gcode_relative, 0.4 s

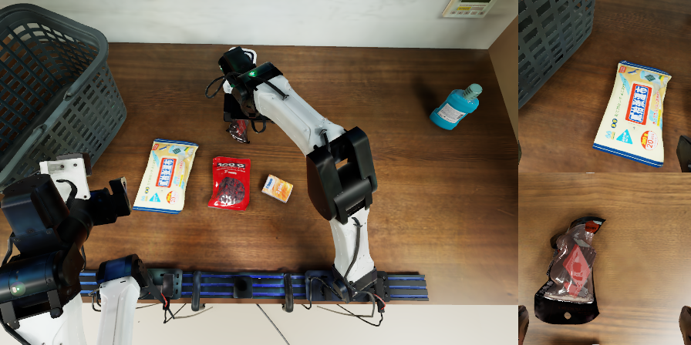R 424 -12 115, 34 2 -94, -1 -100 -2, 90. L 167 280 256, 73 14 -67, 19 -98 1, 95. Camera -29 -26 843, 37 -1 -93, 1 -100 1

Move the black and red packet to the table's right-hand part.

T1 G91 G1 X-5.3 Y18.4 Z-11.2 A-0.1 B0.1 C1.3 S90.0
T2 G91 G1 X0.0 Y0.0 Z0.0 A0.0 B0.0 C0.0 S96.0
